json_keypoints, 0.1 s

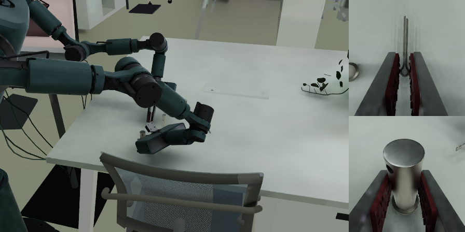R 399 -56 37, -36 79 -50, 91 41 0, 19. L 455 62 35, -32 -52 -79, -85 53 0, 6. Camera 181 -1015 754, 27 80 -54, 95 -32 0
{"right": {"points": [442.0, -150.7, 97.6, 381.2, -64.3, 37.3, 416.9, -48.1, 37.2]}, "left": {"points": [493.2, 124.9, 129.7, 443.3, 69.4, 34.8, 465.8, 55.4, 34.9]}}

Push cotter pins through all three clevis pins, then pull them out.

{"right": {"points": [442.0, -150.6, 97.8, 390.0, -60.4, 37.3, 408.2, -52.1, 37.3]}, "left": {"points": [490.5, 121.9, 133.1, 442.3, 64.0, 39.0, 461.4, 52.5, 38.9]}}
